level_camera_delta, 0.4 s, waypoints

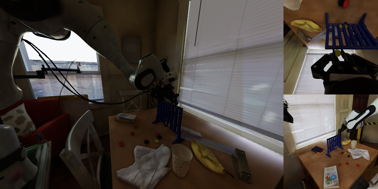R 217 184 523, 57 78 25, -41 0 91, 30. Camera 453, 0 24 97, 100 0 0

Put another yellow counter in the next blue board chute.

R502499505501500499470
